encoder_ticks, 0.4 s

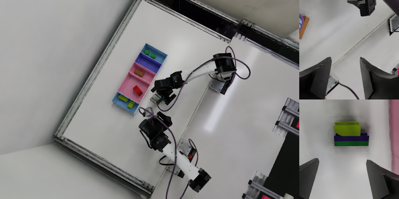R joints 42 109 74 -29 -18 -30, 284 4 67, 9 50 -86, 97 -23 -4, 86. L joints -16 74 65 -60 35 -2, 207 145 202, 11 -63 -77, -37 -74 55, 53. Camera 276 203 1336, 6 -10 -99, -88 -48 0
2529,3292,2888,1716,1840,1708,86,1869,2894,2783,1364,2446,2022,53

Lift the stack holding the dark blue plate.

2530,3295,2887,1736,1846,1706,86,1869,2894,2783,1367,2446,2022,52
